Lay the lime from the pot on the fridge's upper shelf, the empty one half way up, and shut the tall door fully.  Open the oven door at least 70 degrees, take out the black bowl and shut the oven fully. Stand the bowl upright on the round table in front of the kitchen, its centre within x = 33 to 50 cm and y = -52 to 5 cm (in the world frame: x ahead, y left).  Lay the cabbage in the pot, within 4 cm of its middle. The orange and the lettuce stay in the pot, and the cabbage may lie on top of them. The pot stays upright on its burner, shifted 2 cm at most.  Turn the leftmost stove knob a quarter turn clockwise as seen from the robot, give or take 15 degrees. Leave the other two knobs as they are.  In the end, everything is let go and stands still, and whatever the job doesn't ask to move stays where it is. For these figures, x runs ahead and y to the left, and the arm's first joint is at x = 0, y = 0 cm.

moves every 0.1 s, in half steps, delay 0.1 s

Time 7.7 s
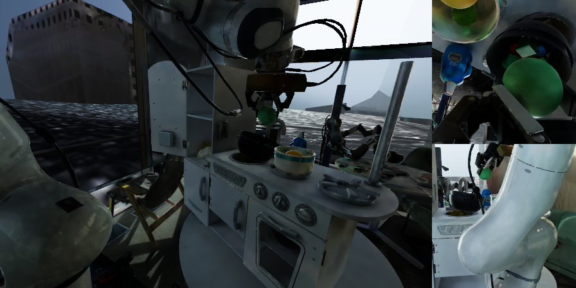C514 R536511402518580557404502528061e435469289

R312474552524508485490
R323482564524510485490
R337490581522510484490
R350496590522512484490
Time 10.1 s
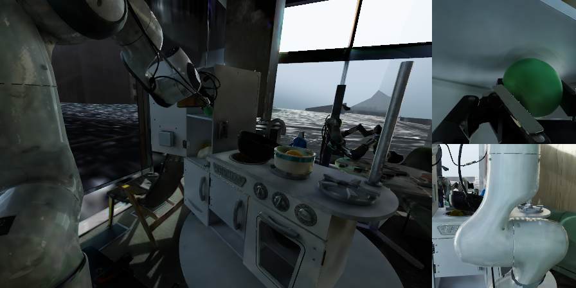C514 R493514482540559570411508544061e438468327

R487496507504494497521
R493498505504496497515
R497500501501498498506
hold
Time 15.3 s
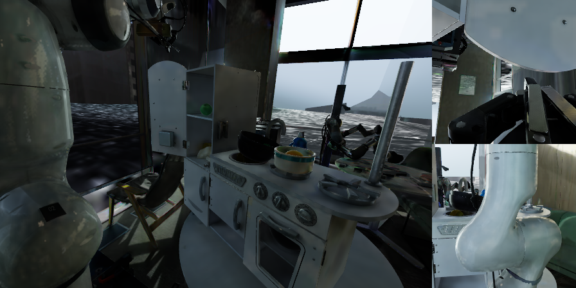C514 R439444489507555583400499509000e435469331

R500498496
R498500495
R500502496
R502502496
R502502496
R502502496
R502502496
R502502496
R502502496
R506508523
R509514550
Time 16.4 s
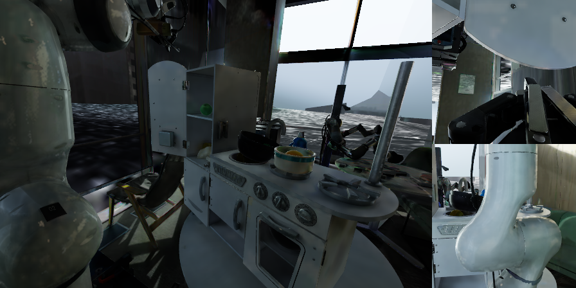C514 R439444489507554584400500508000e435469333

R512522588
R515526621
R512532618502500508500
R510534600503500511500
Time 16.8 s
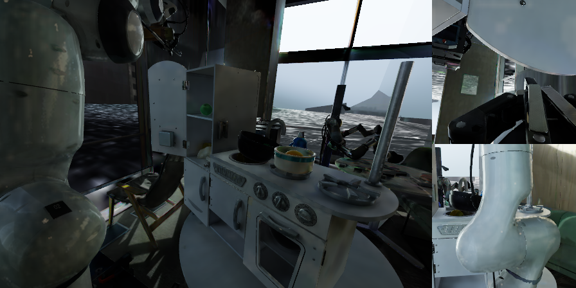C514 R441447498510555583401504510000e438472340

R506534569503500511500
R503528540504500509500
R498510521505500507500
R494500515506500506500
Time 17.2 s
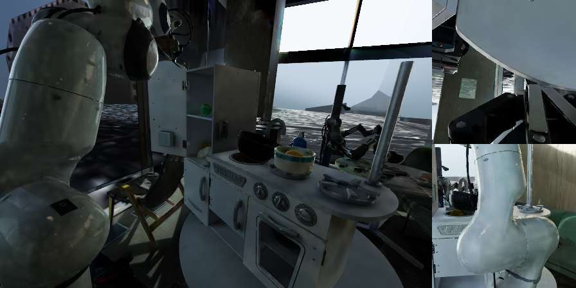C514 R443454507509556582400503509000e441477349

R493496512506500506500
R493496512506500506500
R486496504504502505500
R480496496503504506500
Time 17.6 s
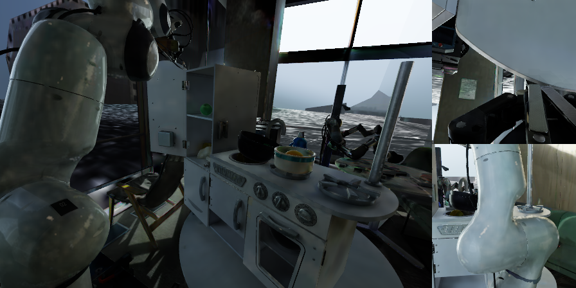C514 R443455507509556582400502509000e441477350

R473498488502504505500
R472500480500506504500
R470502471496508503500
R469506465492510502500
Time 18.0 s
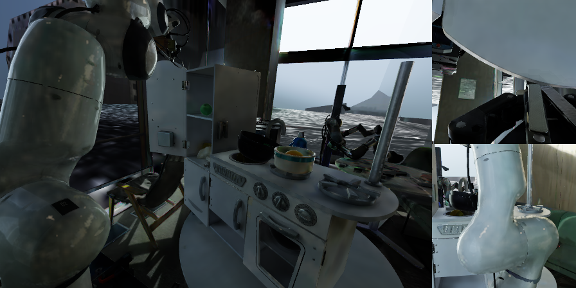C514 R439454506508556582400500510000e440476349

R466510457487512502500
R465514452483512502500
R463516442480512503500
R463516437478514504500
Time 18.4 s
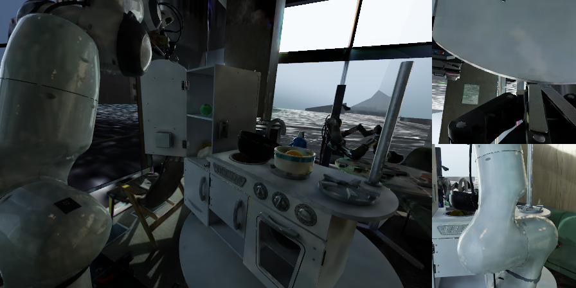C514 R434454502511560579401500513000e437475347

R470516425475514505500
R472516417474516506500
R487512405477516506500
R497510394480516508500
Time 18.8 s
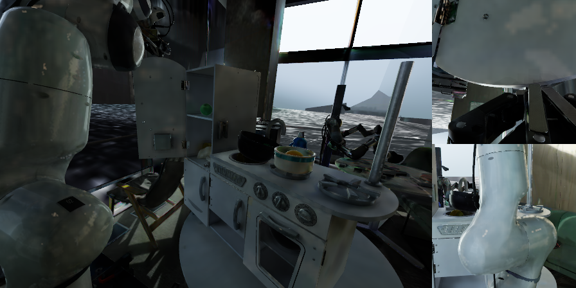C514 R429456491514569571402501519001e435473343

R520508386486518506500
R538514378490518506500
R561518376494520503500
R578522379494520503500
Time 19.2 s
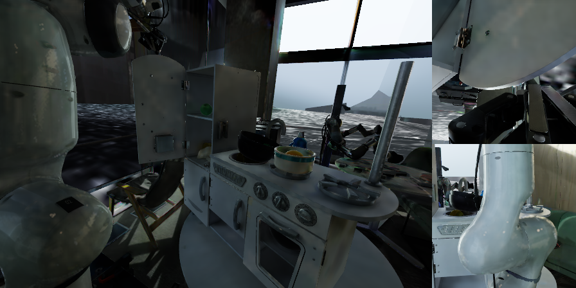C514 R431454478518573566403500526001e432469333

R592524391495520502500
R600524406497518501500
R608524429498516499500
R611522446500516500500
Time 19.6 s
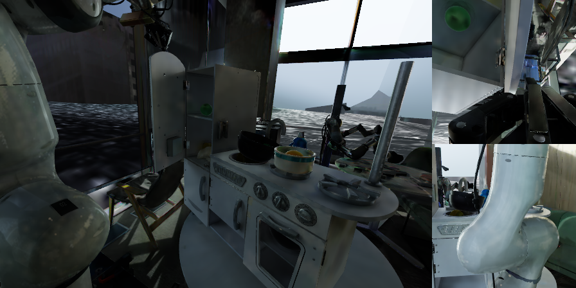C514 R447454462526575561408500538000e429466319

R613518472502514501500
R614516490502514501500
R596514511502510501500
R580512524502506501500
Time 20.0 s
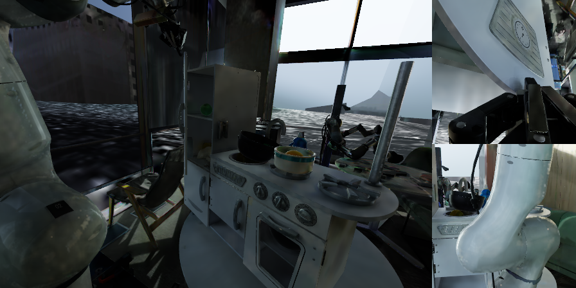C514 R463456457532575559412501547000e429466315

R561508535502502501500
R551502541502500501500
R539494541
R533490540
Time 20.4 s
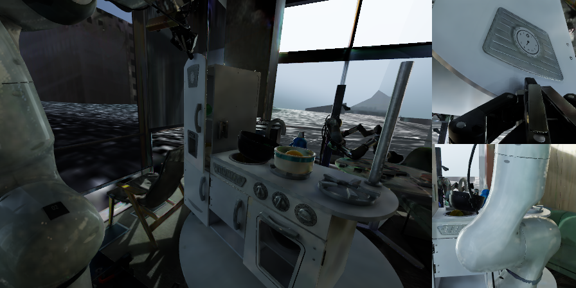C514 R473458459533575557414500551000e431466318

R522488535
R514488528
R509490521
R505490516
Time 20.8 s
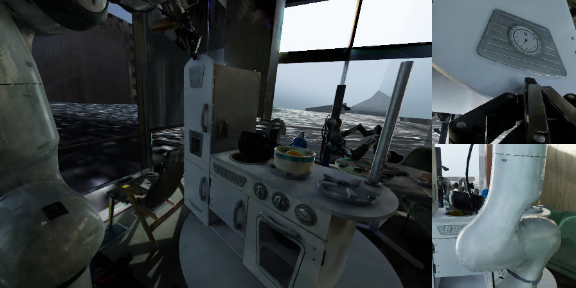C514 R475458462533575557414499551000e433466321

R505492516
R505492516
R506494514
R507496513
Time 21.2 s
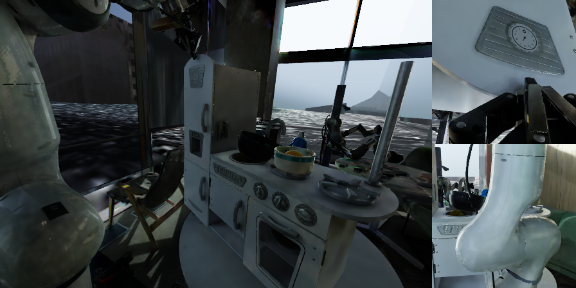C514 R475457462533575557413500550000e433467322

R510498510
R510500510
R511500508
R511500508
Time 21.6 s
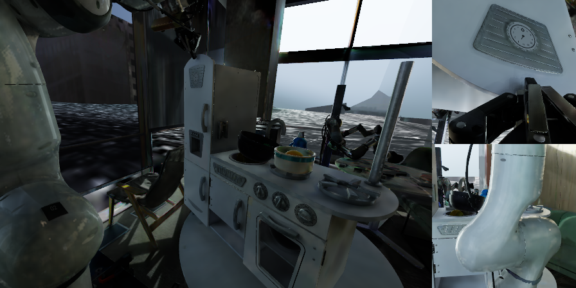C514 R475457463533575558413500549000e433467322

R511500508
R511500508
R511500508
R511500508
R511500508
R493502483503500499532
R475504457503500499532
R459520408498504508530
R444540362494506515521
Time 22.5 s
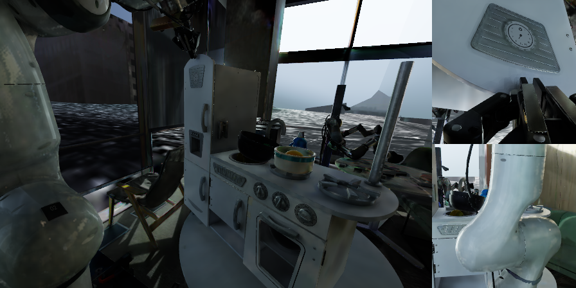C514 R474456462533574558413500549016e432466320

R464578338485510537512
R490610327474514554500
R520632339469516567500
R538640360468518573500
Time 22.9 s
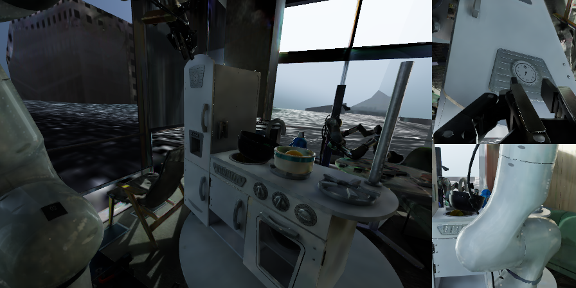C514 R472463445523583551416490553032e428466310

R542642375469518576500
R538640382468518578500
R535640383475520577500
R534642385480524576500
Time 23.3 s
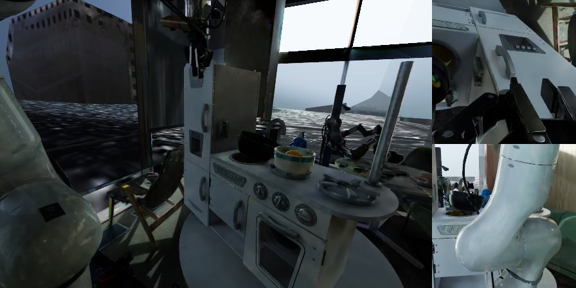C514 R483483427496593536429472565032e431466307

R533644382488528569500
R530646380495532565500
R524644379502538556500
R517644378509542550500
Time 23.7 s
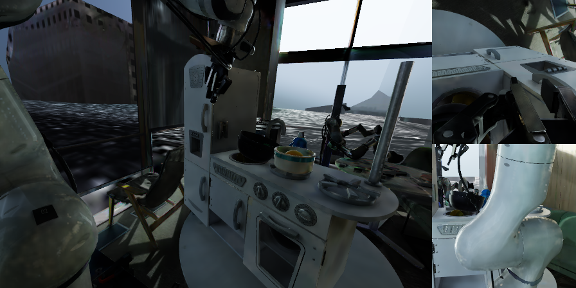C514 R498507410470590531454458578032e434466305

R514642380517550541500
R513642387522554535500
R511644390527558526500
R509644394532562521500
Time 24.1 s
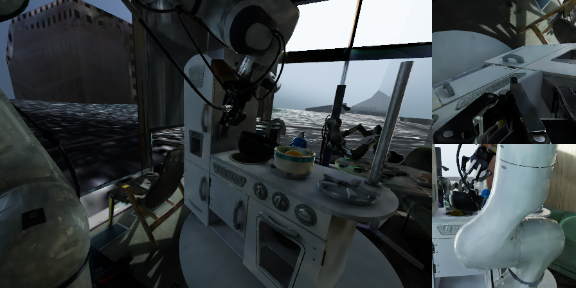C514 R508525396466584542479450584032e432466300

R507646397534564516500
R506646399536566513500
R507646402537568511500
R508646404536568510500
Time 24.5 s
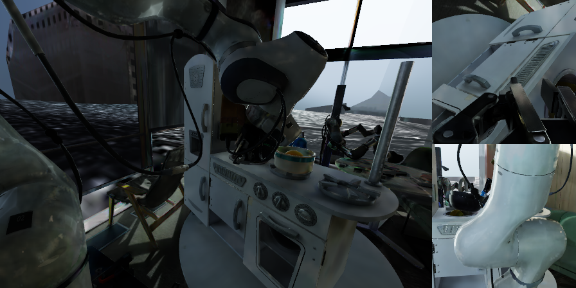C514 R520550377482575564511437577032e425468292

R514642410536568510500
R522640416534568509500
R530618435528560506500
R539604448521554507500
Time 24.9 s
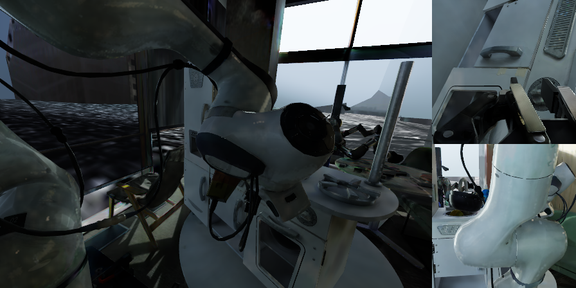C514 R529570362507564576534427559032e425468290

R554584470514546508500
R567572486508542506500
R571560495505538507500
R575552499503536506500
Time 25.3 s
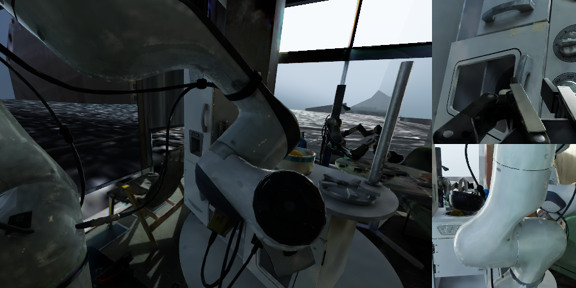C514 R539579355523561576544424547032e432467292

R548538503503524506500
R521528507503514506500
R500518509503508506500
R487508511506508506500
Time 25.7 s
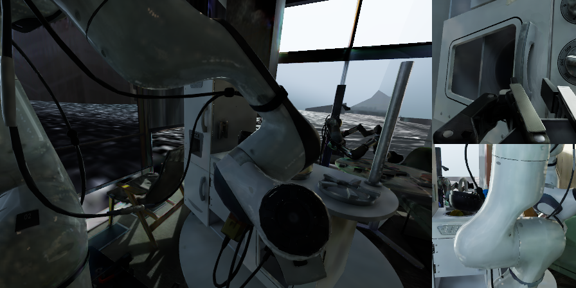C514 R548584354530562572549425544032e441467299

R483504511508506506500
R480504512508506506500
R478504511506504506500
R477504508506504506500
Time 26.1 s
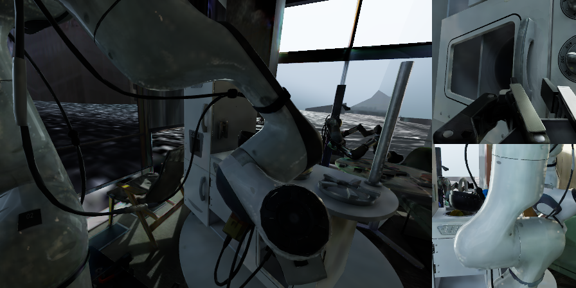C514 R549584355531561572550425542032e442467300

R481502506
R487496502
R494492499
R498492499
